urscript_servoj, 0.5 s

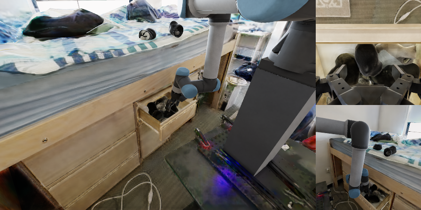R joints -199 6 91 -195 -85 149, 532 -19 -479, 16 4 -99, -22 98 1, 85. Camera -133 539 168, 68 -44 -59, -53 -84 2
servoj([-3.4753, 0.0994, 1.5903, -3.3989, -1.4767, 2.5970])
rq_move(1)

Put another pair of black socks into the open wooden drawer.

servoj([-3.4837, 0.0198, 1.6891, -3.3839, -1.4978, 2.5856])
